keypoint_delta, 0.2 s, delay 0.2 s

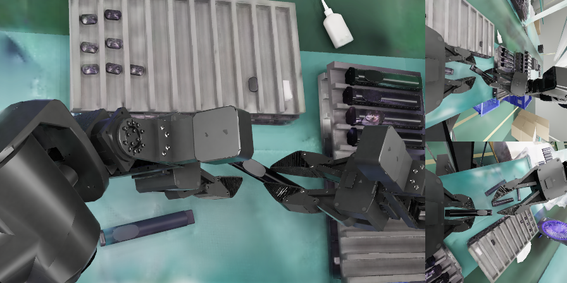R 343 671 91, -46 86 20, 42 1 91, 20. L 269 639 103, 82 58 6, 7 0 -100, 34. Camera 748, 34 92 19, 94 -35 0

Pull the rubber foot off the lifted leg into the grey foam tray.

R528476540507501469473500436 L500500500500500495500500504
